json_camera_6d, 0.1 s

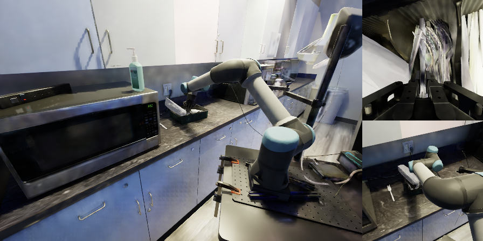R 61 -86 1309, -23 93 30, 89 8 44, 8. Camera 519, 0 -91 -41
{"arm": {"position": [0.061, -0.086, 1.309], "rotation": [-0.388, -0.371, 0.844, 0.892, 0.080, 0.445], "gripper": 0.008}}

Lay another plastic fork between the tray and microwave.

{"arm": {"position": [0.083, -0.129, 1.285], "rotation": [-0.163, -0.404, 0.900, 0.979, 0.046, 0.198], "gripper": 0.000}}
